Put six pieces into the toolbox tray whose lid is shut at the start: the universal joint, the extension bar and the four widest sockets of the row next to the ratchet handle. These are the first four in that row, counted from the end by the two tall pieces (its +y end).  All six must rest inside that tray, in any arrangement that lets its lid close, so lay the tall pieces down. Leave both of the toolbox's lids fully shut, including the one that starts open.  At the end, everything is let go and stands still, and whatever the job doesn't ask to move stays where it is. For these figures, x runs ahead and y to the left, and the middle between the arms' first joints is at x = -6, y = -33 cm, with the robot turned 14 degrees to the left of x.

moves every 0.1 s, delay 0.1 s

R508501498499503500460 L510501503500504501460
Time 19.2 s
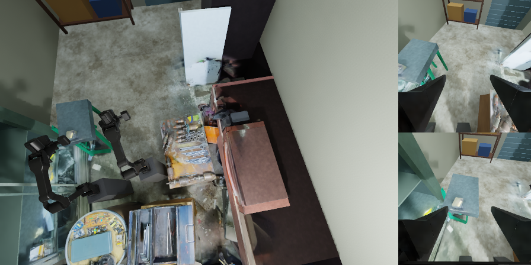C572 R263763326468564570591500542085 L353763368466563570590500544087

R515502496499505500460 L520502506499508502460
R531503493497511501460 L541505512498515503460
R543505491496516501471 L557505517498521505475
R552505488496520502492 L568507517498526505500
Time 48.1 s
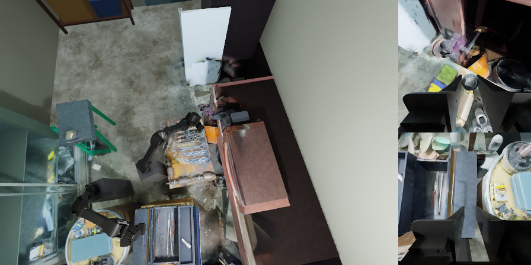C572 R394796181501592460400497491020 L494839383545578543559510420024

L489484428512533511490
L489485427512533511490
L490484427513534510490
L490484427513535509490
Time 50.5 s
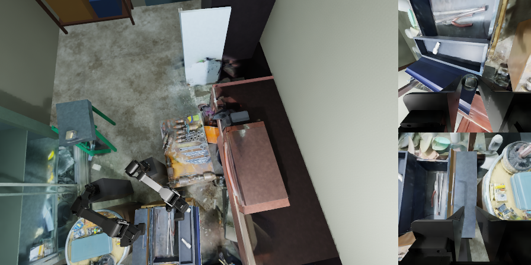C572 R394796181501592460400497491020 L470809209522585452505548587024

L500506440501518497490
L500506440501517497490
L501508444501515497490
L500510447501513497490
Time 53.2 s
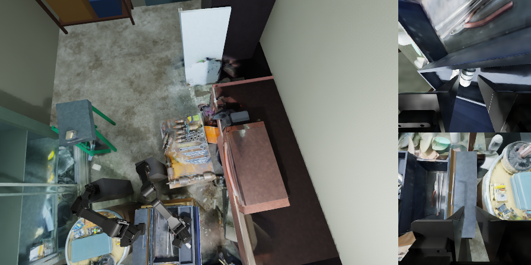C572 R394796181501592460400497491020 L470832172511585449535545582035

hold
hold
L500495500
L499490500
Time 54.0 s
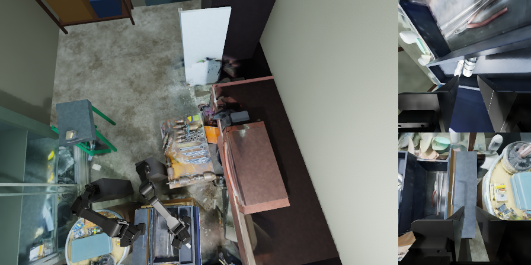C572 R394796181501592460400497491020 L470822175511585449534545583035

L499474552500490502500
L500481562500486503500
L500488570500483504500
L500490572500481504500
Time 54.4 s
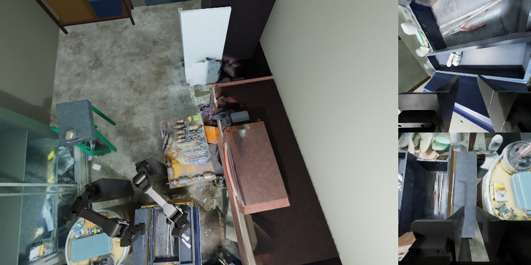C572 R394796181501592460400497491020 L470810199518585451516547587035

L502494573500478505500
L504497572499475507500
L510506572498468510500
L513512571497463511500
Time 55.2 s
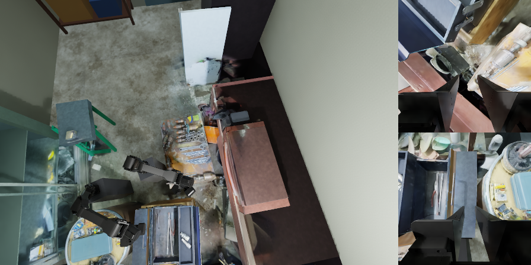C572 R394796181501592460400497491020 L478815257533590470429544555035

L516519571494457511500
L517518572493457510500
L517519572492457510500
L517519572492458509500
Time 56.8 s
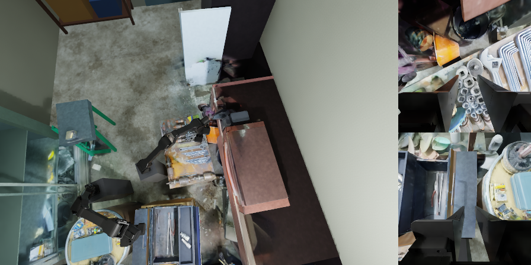C572 R394796181501592460400497491020 L502845360522598496478501402035

L503505508500497500500
L501502502
hold
hold
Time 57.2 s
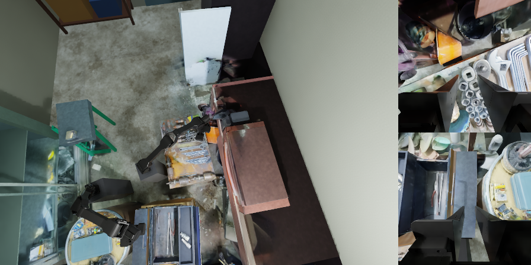C572 R394796181501592460400497491020 L503848363521598496482500402035

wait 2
L499504499499500501509
L498508500499499501509
L498516499
L498521498499499501500
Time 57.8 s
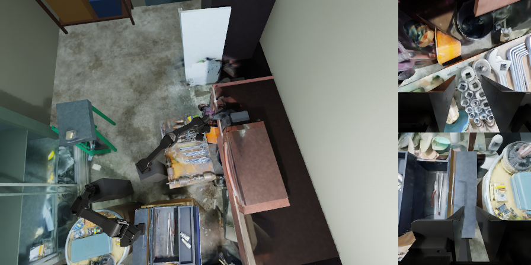C572 R394796181501592460400497491020 L503850362521598496483499401046

L499520498
L499516499
L499512500
L499509500
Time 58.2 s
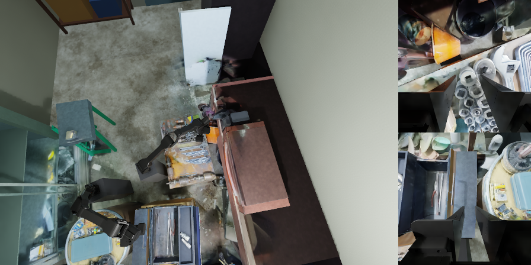C572 R394796181501592460400497491020 L502857362520598495484498401045

L500504500
L500502499
hold
hold
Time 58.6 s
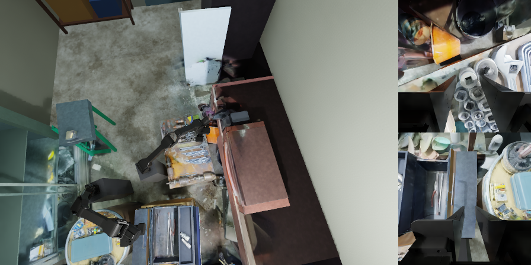C572 R394796181501592460400497491020 L502858362520598495484498401045

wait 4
L500500500500500500460
L500500500500500500460
L500500500500500500471
L500500500500500500475
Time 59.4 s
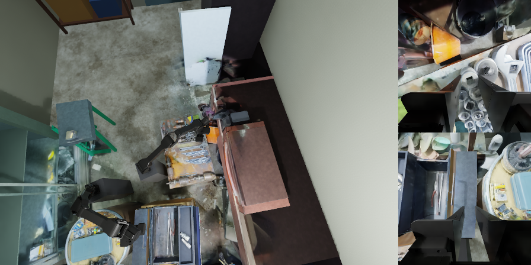C572 R394796181501592460400497491020 L502858362520598495484498401026

L500500500500500500475
L500500500500500500475
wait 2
L500494500
L500489500
L500476500
L501465501501500499490
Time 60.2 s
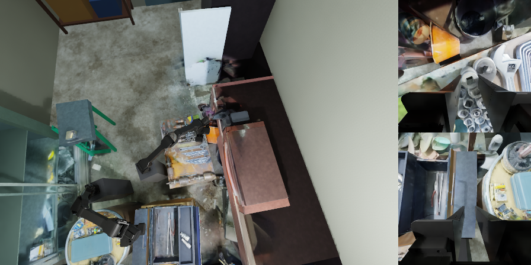C572 R394796181501592460400497491020 L501855362519598494484497401026

L498462492501499499490
L496465481501497499490
L491472460500495501490
L488477445499494502490
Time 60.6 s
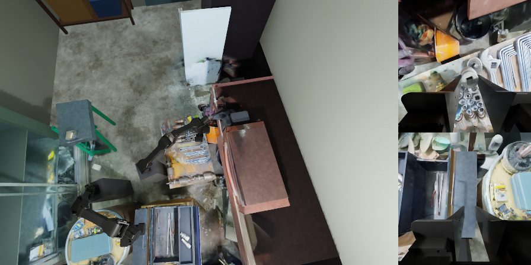C572 R394796181501592460400497491020 L500840355520598497488499401026

L486480436500494502490
L485481433500494502490
L484482433500495502490
L484482432500496501490
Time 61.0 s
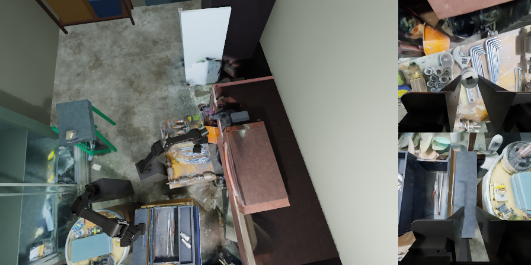C572 R394796181501592460400497491020 L494832328516599498495499400026

L484482432500497501490
L484482433
L484482432
L484482433501500500490
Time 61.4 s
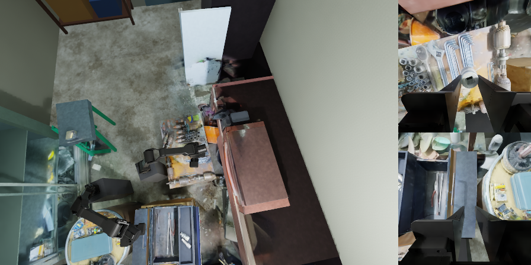C572 R394796181501592460400497491020 L489826304515599499498500400026

L484482432501502500490
L484482433501503500490
L484481432500503500490
L484482432501503500490
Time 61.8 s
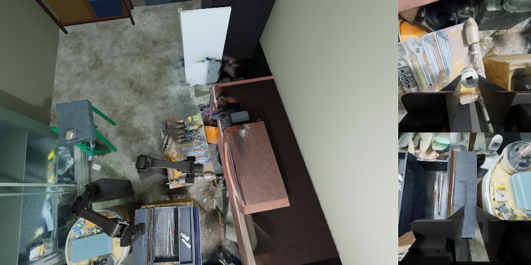C572 R394796181501592460400497491020 L482818273514599500494501400026

L484482432501504499490
L484482432500504498490
L484482432500503498490
L485482432500502498490
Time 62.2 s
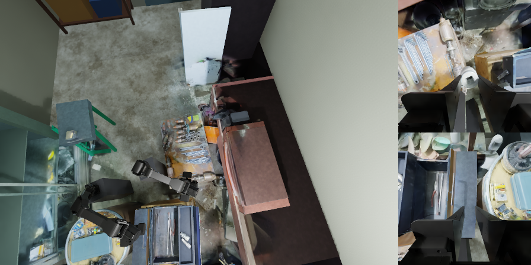C572 R394796181501592460400497491020 L476811246516599501489503401026

L486485434500502498490
L487487434499503498490
L492495438499504498490
L495502441499504498490
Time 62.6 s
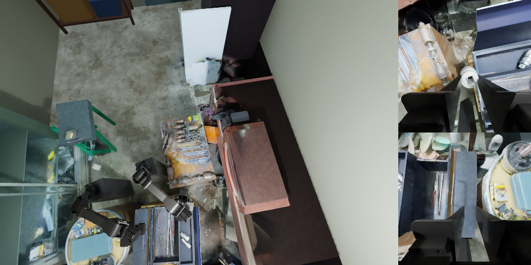C572 R394796181501592460400497491020 L471807219519598500485503401026

L497507442499504499490
L498508443499504499490
L499510447499504499490
L499512452500503499490
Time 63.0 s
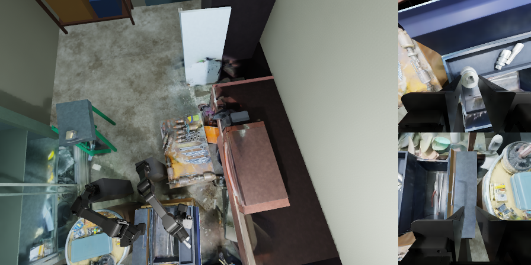C572 R394796181501592460400497491020 L470811197520598499479503402026

L500519465
L500525476
L501528486
L502527490
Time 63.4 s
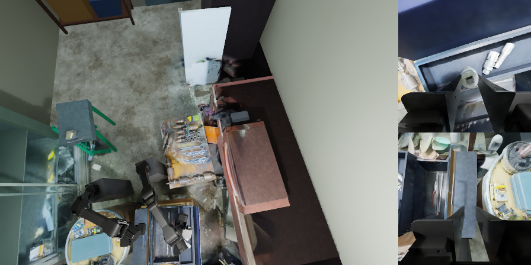C572 R394796181501592460400497491020 L470821186520598499478504403026

L501522494
L500519497
L500512499
L500506499
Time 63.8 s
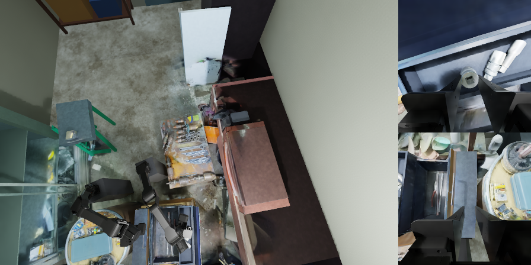C572 R394796181501592460400497491020 L470830185520598499478504403026

hold
hold
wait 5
L501499500499501500518
L501500500500501500518
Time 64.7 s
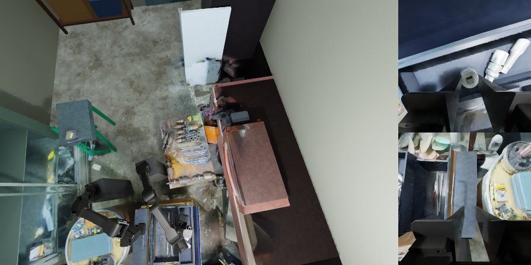C572 R394796181501592460400497491020 L470830185521598499478503403026

L500501500500500500517
hold
L499503501
hold
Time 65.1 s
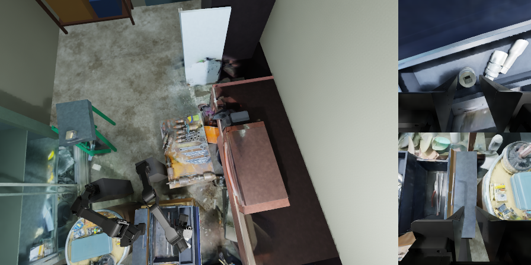C572 R394796181501592460400497491020 L471830185521598499477503403042

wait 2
L499495500
L500489500
L500477504
L500469508
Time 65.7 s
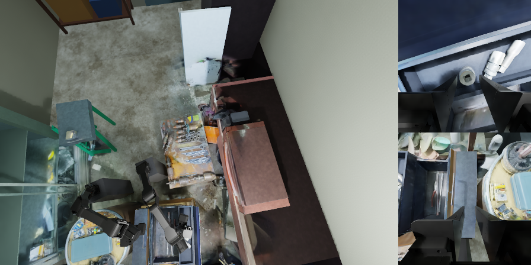C572 R394796181501592460400497491020 L470826185521598499477503403042

L501465524500498500500
L501465537501497500500
L502474554502497501500
L502480563502497501500
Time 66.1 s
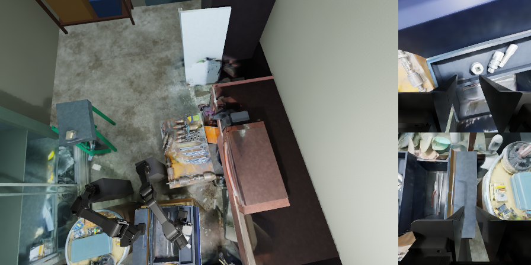C572 R394796181501592460400497491020 L470813196520598500480504402042

L504488568502498501500
L506493569502499501500
L509503570503502502500
L511511570504504502500
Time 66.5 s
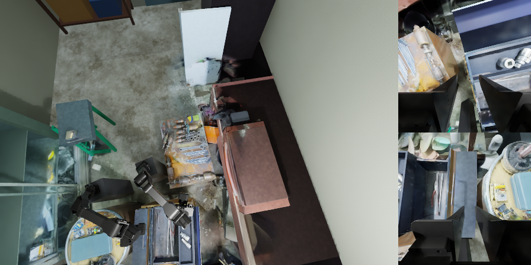C572 R394796181501592460400497491020 L473808226518598503482506402042

L512518570505505503500
L513520569504505503500
L514520569503505504500
L514520569503505504500
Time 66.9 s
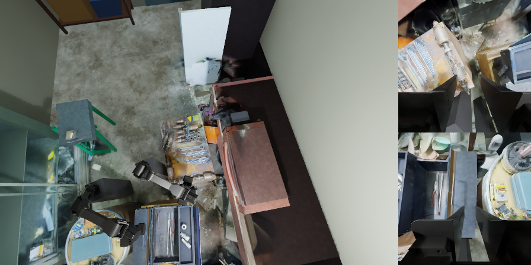C572 R394796181501592460400497491020 L478816254514599507474510404042

L514521569502504504500
L514521569502504504500
L513521569501504504500
L513521569501504504500
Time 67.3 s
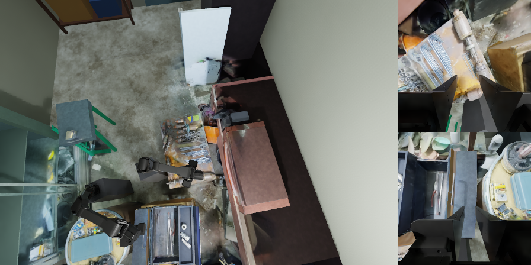C572 R394796181501592460400497491020 L483824282508599508469510406042

L514521568500505503500
L514521569500506503500
L514521569499507503500
L514521569499508503500
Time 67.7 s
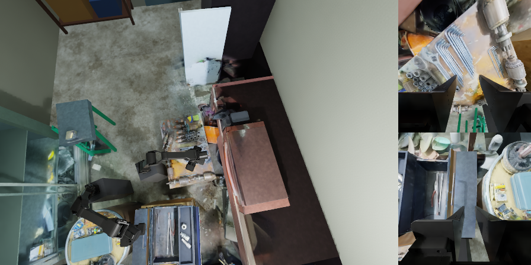C572 R394796181501592460400497491020 L488833310504600506461507408042

L514521569499509503500
L514521569499511503500
L513522565498511502500
L512522562498511501500
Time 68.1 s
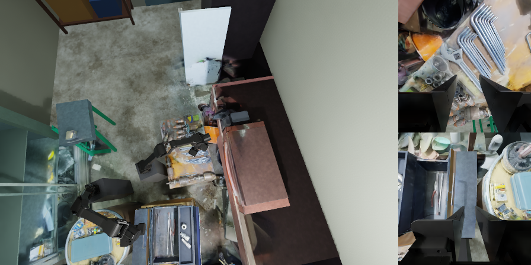C572 R394796181501592460400497491020 L493842337501600503448503414042

L510522553499508501500
L509521544499505501500
L506516529
L504510519499502500500
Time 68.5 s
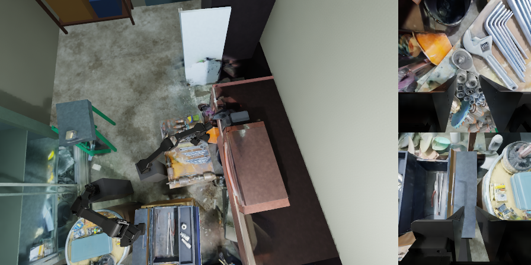C572 R394796181501592460400497491020 L496850353500600501442500419042

L502505508
L501502502
L500500501
hold
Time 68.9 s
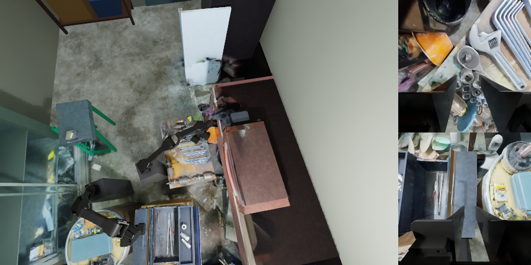C572 R394796181501592460400497491020 L497852356500600500440500420042

hold
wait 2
L501508500500499501500
L501516500499498502500
L501517500
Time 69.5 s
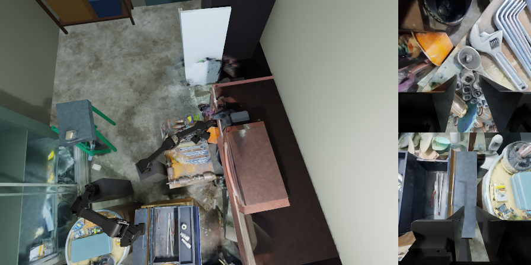C572 R394796181501592460400497491020 L497855356499600499441499419042

L501515499
L499510501
L498507501
L496504503
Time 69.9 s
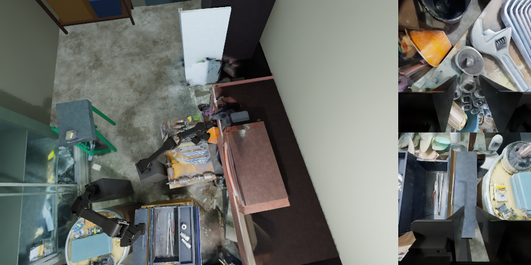C572 R394796181501592460400497491020 L496859356498600499442498419042

L495501504
L495499505
L496499504
L498499501
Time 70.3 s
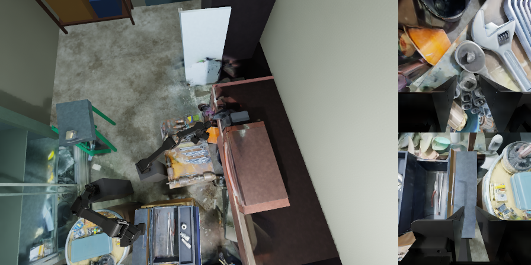C572 R394796181501592460400497491020 L494860358498600499442498419042

hold
hold
hold
L500500501500500500460
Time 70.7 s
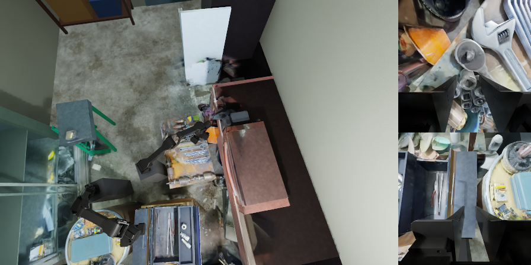C572 R394796181501592460400497491020 L494860358498600499442498419042

L501500502500500500460
L501500501500500500472
L501500500500500500475
L500494500500500500475
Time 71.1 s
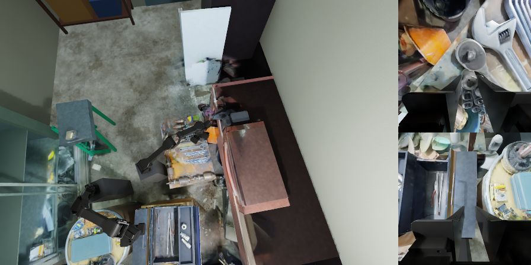C572 R394796181501592460400497491020 L494859358498600499442498419025

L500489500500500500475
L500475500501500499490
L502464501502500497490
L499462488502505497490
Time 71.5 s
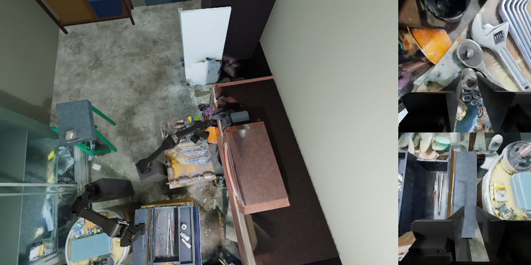C572 R394796181501592460400497491020 L494851358500600499442499418025

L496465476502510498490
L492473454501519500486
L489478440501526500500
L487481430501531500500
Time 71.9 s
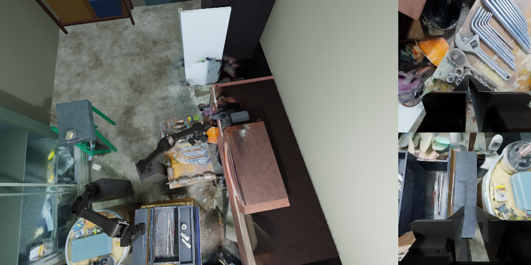C572 R394796181501592460400497491020 L492840346501600501428502430000

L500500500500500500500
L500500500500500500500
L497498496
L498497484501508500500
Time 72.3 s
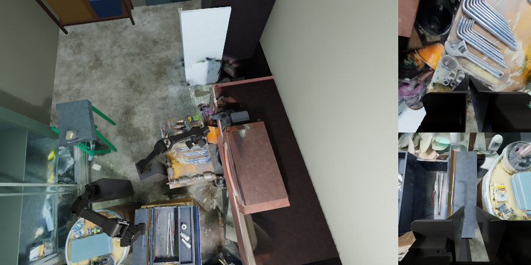C572 R394796181501592460400497491020 L490837338502600501420502440000

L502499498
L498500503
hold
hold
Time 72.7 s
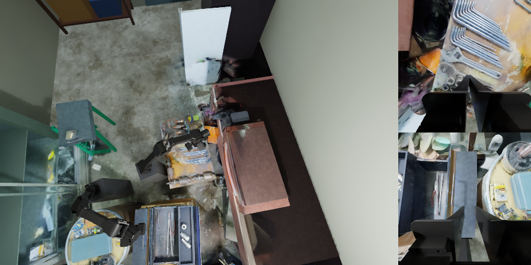C572 R394796181501592460400497491020 L490837335502600501417502444000

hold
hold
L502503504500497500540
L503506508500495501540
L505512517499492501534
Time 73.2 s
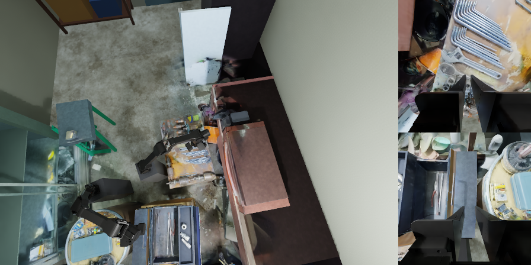C572 R394796181501592460400497491020 L491838337502600501419502441030

L507516523499489501512
L508519527499486500500
L509520528499486500500
L509520528499487500500
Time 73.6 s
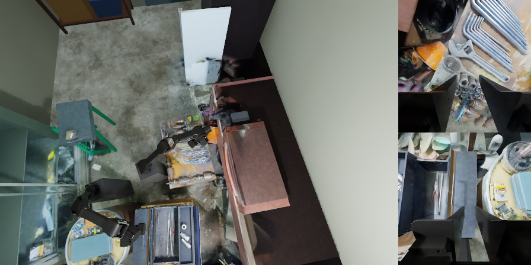C572 R394796181501592460400497491020 L494844345501600501428501430042

L509519527499487501500
L507514519499491501500
L505509512500494500500
L502505505
